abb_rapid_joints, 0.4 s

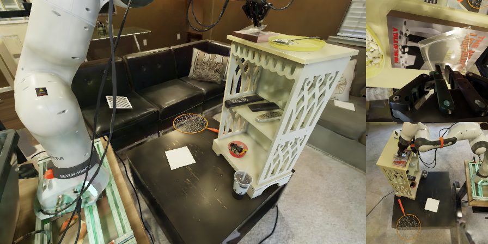R joints 7 31 0 -61 -3 118 7, 812 80 790, 42 1 -91, -2 100 0, 10. Camera 82 -498 900, 42 70 -58, 85 -52 -1
MoveAbsJ [6.7,30.8,-0.3,-60.9,-3.4,117.7,6.5], vmax, fine, tool0;
g_MoveTo 9.6;

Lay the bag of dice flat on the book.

MoveAbsJ [6.8,30.2,-0.4,-61.7,-3.3,117.7,6.6], vmax, fine, tool0;
g_MoveTo 0.0;
